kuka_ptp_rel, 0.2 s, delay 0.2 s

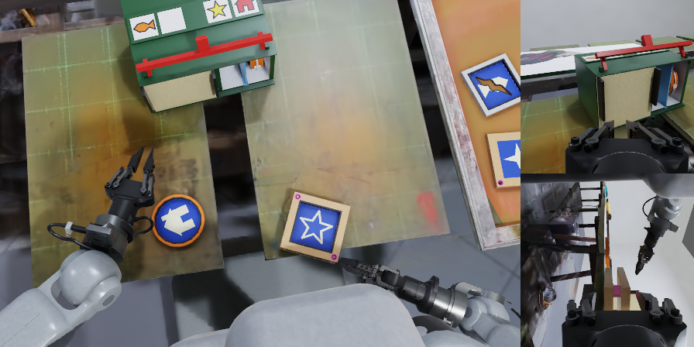R joints 48 -39 -142 105 -86 24 60, 171 -180 19, 54 84 -1, 1 0 100, 61. L joints 58 -9 5 -137 -69 7 -32, 444 170 129, 86 -35 -37, -38 -93 0, 19. Camera 112 5 1153, 24 -4 -97, -18 -98 0

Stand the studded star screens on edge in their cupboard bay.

R: PTP_REL {A1 0.60, A2 -0.17, A3 -0.45, A4 0.43, A5 0.13, A6 0.01, A7 -0.83}
R: GRIP(62.0)
L: GRIP(18.8)
